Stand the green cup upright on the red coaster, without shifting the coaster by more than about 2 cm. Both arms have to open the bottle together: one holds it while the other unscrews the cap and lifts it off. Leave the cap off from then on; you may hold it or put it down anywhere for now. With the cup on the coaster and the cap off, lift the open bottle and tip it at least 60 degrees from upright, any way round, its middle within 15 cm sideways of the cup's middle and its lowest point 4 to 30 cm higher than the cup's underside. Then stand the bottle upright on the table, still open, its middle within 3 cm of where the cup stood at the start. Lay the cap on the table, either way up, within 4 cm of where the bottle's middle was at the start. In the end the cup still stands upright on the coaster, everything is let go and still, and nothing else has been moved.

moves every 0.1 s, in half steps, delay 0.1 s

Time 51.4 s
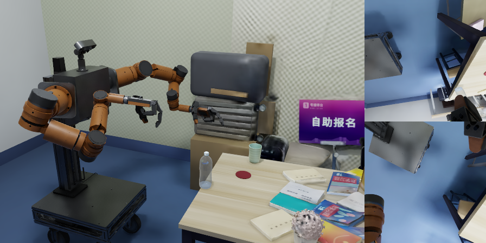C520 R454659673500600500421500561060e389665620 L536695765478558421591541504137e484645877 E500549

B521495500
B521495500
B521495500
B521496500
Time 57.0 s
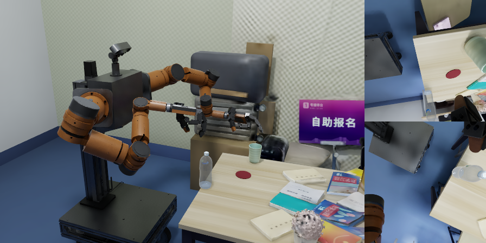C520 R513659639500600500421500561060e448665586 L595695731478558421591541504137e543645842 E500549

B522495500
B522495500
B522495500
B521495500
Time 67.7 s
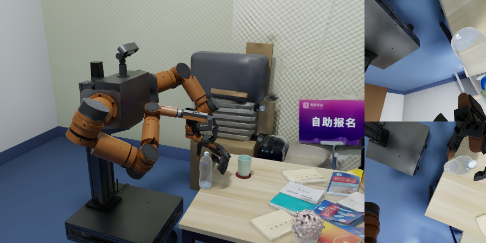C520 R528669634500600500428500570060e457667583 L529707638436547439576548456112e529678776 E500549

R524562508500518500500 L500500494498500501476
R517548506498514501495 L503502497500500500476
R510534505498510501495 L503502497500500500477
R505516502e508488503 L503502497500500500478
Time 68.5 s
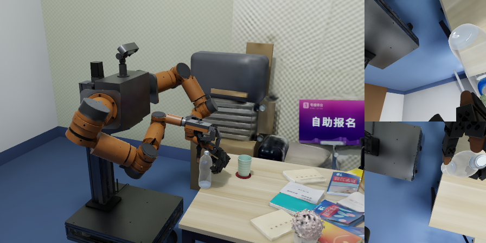C520 R532680636500600500437500578055e456667587 L529707637436547439576548456047e527678774 E500549

hold
hold
hold
R501508497
R503516497
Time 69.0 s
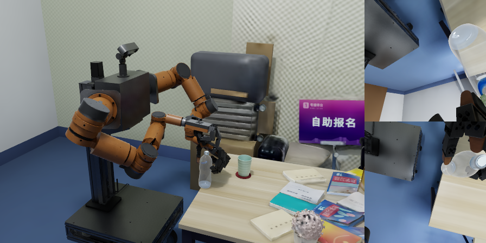C520 R532681635500600500437500578055e456668586 L529707637436547439576548456047e527678774 E500549

R505526496
R504532494
R500526496
R499522498
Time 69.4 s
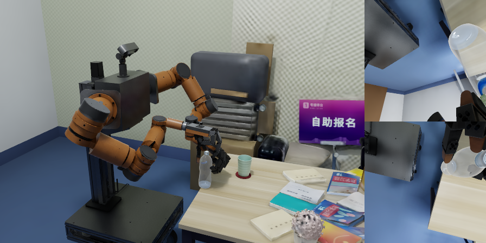C520 R533686635500600500437500578055e455669585 L529707637436547439576548456047e527678774 E500549

R500512500500500500475e503496492
R500502500498500501475e507492495
hold
hold
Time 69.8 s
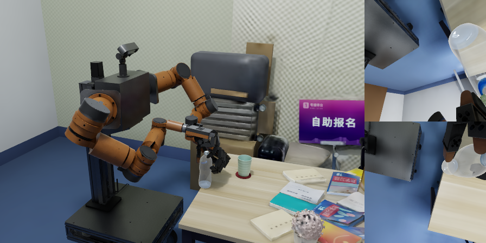C520 R533688635500600500437500578030e455669584 L529707637436547439576548456047e527678774 E500549

hold
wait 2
R500500500500500500487
R500500500500500500488
hold
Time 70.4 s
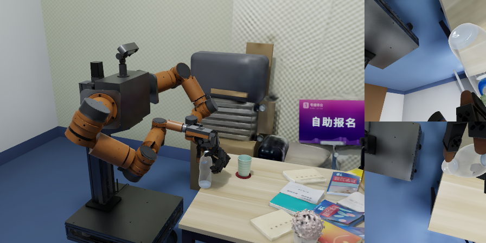C520 R533688635500600500437500578017e455669584 L529707637436547439576548456047e527678774 E500549

hold
hold
hold
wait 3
R500498500500482500500
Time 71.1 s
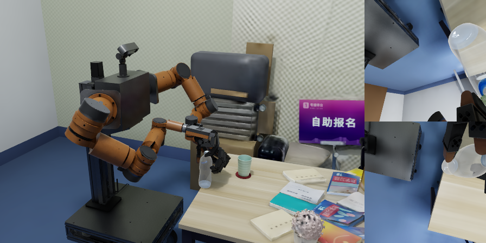C520 R533688635500600500437500578019e454670581 L529707637436547439576548456047e527678774 E500549

R503498501500462500500
R504500499502456499500
R501500497500454500500
R500500496500450500500
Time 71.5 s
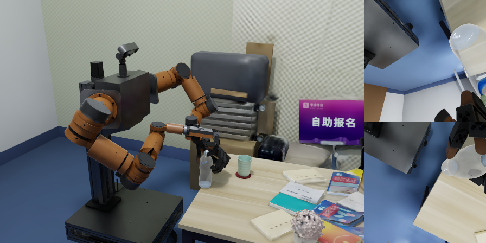C520 R533688636500600499414500551019e453670563 L529707637436547439576548456047e527678774 E500549

R502500495500448500500
R502500493500448500500
R502500495500446500500e476476411
R503498492498446501500e483470427
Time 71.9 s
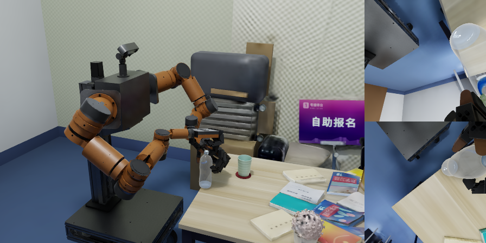C520 R532688637500600500400500509019e451665542 L529707637436547439576548456047e527678774 E500549

R502498495500446500500
R504496494499446498500
R504496494500448500500
R505496496500452500500
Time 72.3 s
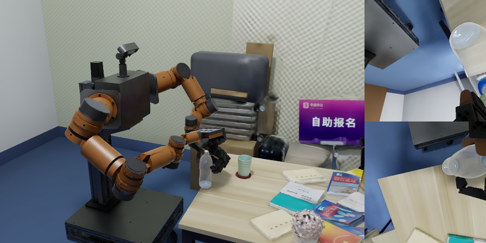C520 R532688637500600500406500465019e452656534 L529707636436547439576548456047e527678773 E500549

R505496496497454499500
R504496499497456499500
R504498500500460500500e542488563
R504488500500480500500e520502541
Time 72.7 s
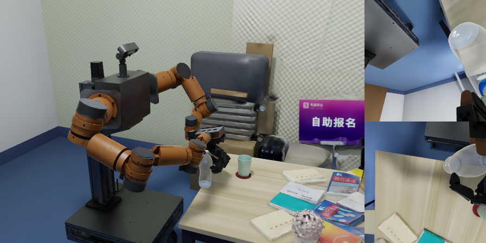C520 R531687637500600500424500435018e459648538 L529707636436547439576548456047e527678774 E500549

R504476500
R500454500
R500434500
R502444499
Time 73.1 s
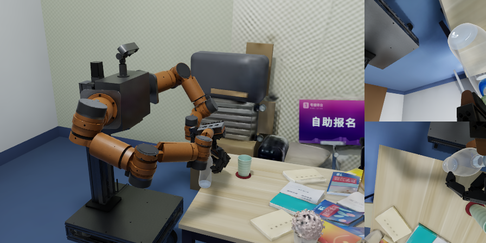C520 R532678638499600499425499434018e462646541 L529707637436547439576548456047e527678774 E500549

R503458501
R501476502
R501492502
hold
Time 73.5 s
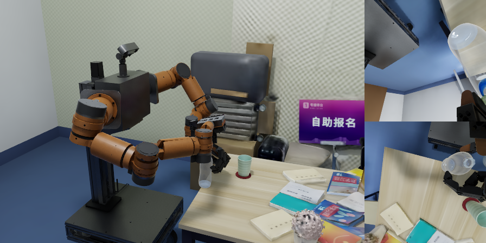C520 R532673638500600500425500434018e462646541 L529707637436547439576548456047e527678774 E500549

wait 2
R495500493500508500500 L503490501
R489500487500516500500 L506480504
R479500478500526500500 L519472516
R472500472500536500500 L530468529
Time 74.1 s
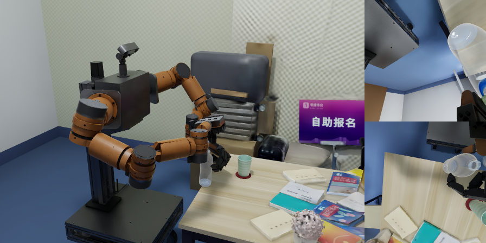C520 R530673635500600500417500445018e458647535 L531704639436547439576548457047e530676776 E500549

R476500477500528500500e457514450 L530476527
R481500484500518500500e471508470 L523484521
R493498492501510497500 L513492510
L503498501
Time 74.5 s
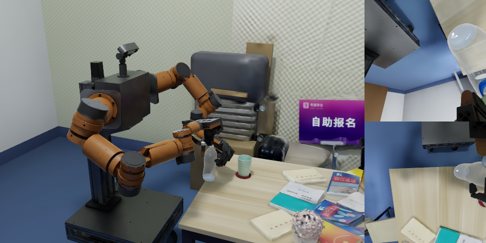C520 R526673631500600500409500459018e450649526 L536700643436547439576548456047e536674780 E500549

hold
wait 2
L507496519507494495500
L516494537515488490500
L524488557524482484500
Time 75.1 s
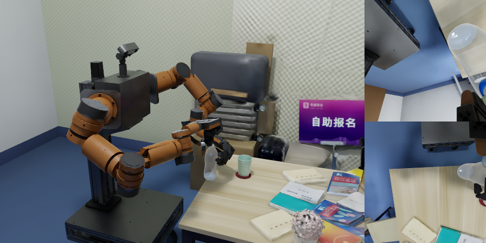C520 R526673631500600500409500459018e450649525 L538700647441553439580547463047e539672781 E500549

L531484574531474479500
L535484574532474479500
L539484573532478479500
L560488565532482479500
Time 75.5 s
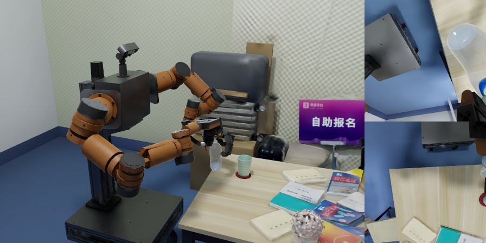C520 R526673631500600500409500459018e450649525 L546697664464577448592538492047e544665781 E500549

L576494558536484477500e537436485
L589494551534488478500e541430490
L598494541533492481500
L600500542536492482500
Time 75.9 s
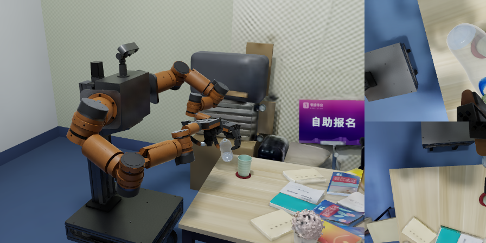C520 R526673631500600500409500459018e450649525 L565697676482594470597521510047e551654780 E500549

L600500541533494481500
L600500541533494481500
L600502542534492482500
L576500530532494483500e499498492
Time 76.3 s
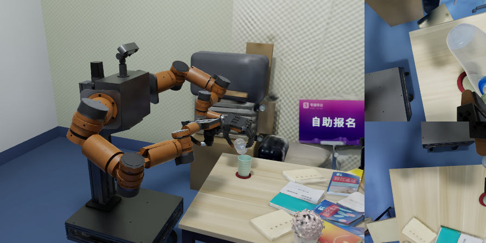C520 R526673631500600500409500459018e450649525 L588698686498600497598503518047e554647780 E500549

L554502522535496484500e489512483
L525506510532498490500
L502502499531500490500
L497500497522500491500
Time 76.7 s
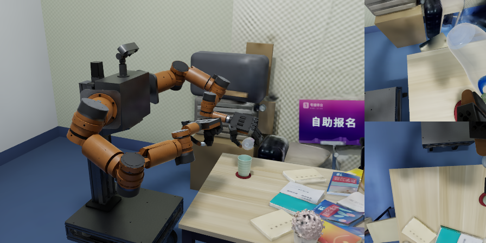C520 R526673631500600500409500459018e450649525 L595699689508597524597487518047e553648776 E500549

L499500496515500494500e479524480
L499500498507500497500e486526492
L497504499
hold
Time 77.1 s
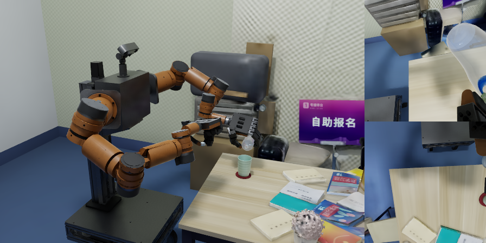C520 R526673631500600500409500459018e449650526 L595699689511595530597483517047e551650773 E500549

hold
R501518502500502500500 L505496507491500504500
R503538503500504500500 L510496513480500508500
R504562505501508502500 L519494527468500511500
R507580506501512502500 L523492536458500512500e529514602
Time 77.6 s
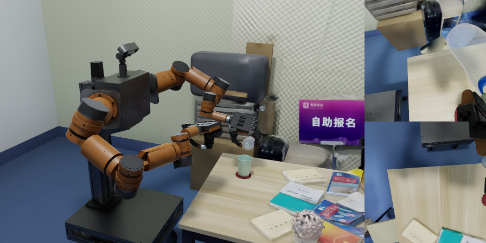C520 R527681631501600500407501463018e447656528 L596698690505599513598492519047e554650782 E500549

R505586507501510502500 L527494541456500513500e525510606
R504586509501510502500 L527496541455500516500
R504586509501512502500 L527494541456500515500
R504586509501510502500 L526496539458500512500
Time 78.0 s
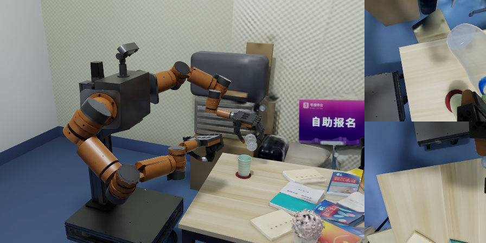C520 R529703632501600499404501472018e439672536 L602696698492595471598514517047e558651805 E500549

R506586509501510502500 L525504537458500512500
R506586509501512504500 L525510535458500514500e495492569
R504586509503512503500 L523516532458500514500e492498555
R504584509503510501500e450560580 L522520528458500514500
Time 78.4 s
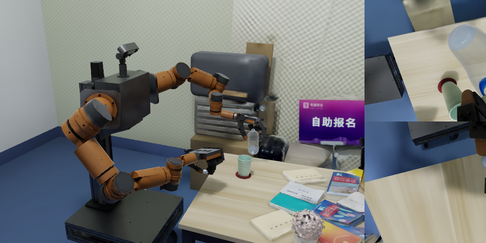C520 R531720633501600499402501480018e432684547 L606696704482580443596528510047e557652819 E500549

R502566510503508503500 L520524529458500514500
R501548508503508501500 L519526527456500515500
R500522504 L515522522468500512500
R497502503 L511518517480498508500
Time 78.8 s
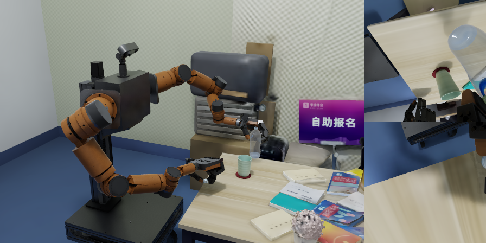C520 R531730635500600500401500485018e425691558 L610700709475555421592540498047e552658825 E500549

L507508506488498503500
L501506502
Le506490498
Le506488498
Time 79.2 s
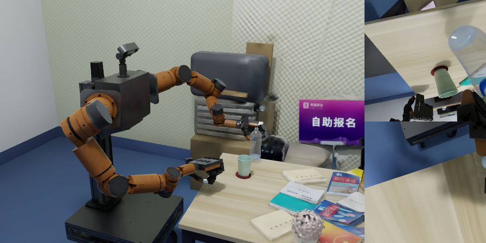C520 R531730635500600500401500485018e425691559 L611702710475551418591541497047e551661826 E500549

hold
hold
hold
hold
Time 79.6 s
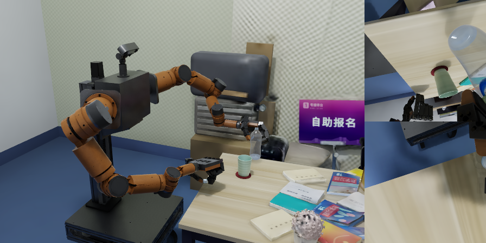C520 R531730635500600500401500485018e425691559 L611701710475551418591541497047e551660825 E500549

hold
hold
R501516502 L501516502503502503500
R503530501 L502532506505502507500
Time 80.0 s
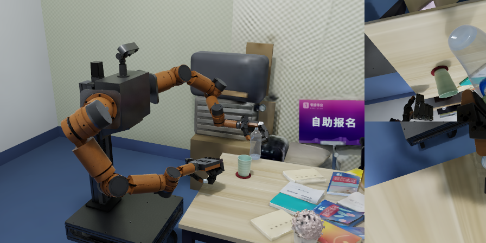C520 R531732635501600500401501484018e425692560 L611703710474552419591542497047e551660825 E500549

R501524502 L501526504
R498518501 L500520500
R498510501501500502515 L500512500500500500524
R500502500501500502515 L500502500500500500524
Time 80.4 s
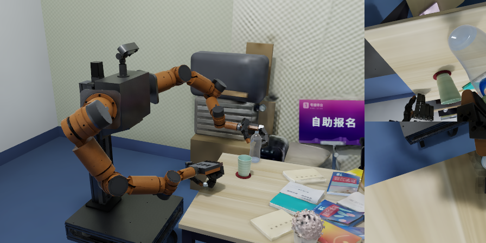C520 R531736635500600501401500485028e424693563 L612708710473552419590543497063e550661825 E500549

L500498500500500500505
hold
hold
hold
